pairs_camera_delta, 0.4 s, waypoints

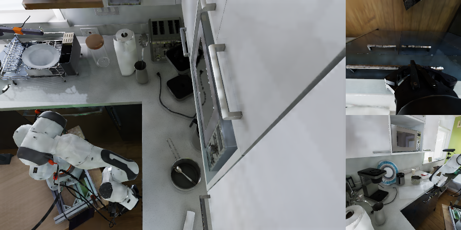R -197 487 1313, 32 41 85, -7 -89 46, 0. Camera 1315, 1 -46 -89

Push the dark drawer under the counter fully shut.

position x=-25 y=-21 z=-24 rotation rx=+0.3 ry=-3.4 rz=-7.8 grip=+40
